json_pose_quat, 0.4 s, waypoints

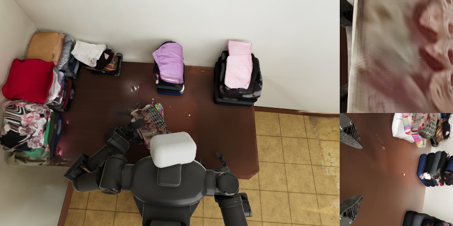R 162 -232 65, 78 39 -49, 44 -90 1, 92. L 281 195 10, 22 -35 -91, -84 -54 0, 92. Camera 1 5 1294, 32 1 -95, 6 -100 1
{"right": {"position": [0.162, -0.232, 0.065], "rotation": [0.113, -0.839, -0.198, -0.494], "gripper": 0.092}, "left": {"position": [0.281, 0.195, 0.010], "rotation": [0.103, 0.856, -0.471, 0.186], "gripper": 0.092}}

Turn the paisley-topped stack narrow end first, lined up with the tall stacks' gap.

{"right": {"position": [0.160, -0.218, 0.060], "rotation": [0.087, -0.844, -0.140, -0.510]}, "left": {"position": [0.309, 0.142, 0.012], "rotation": [0.114, 0.829, -0.517, 0.181]}}
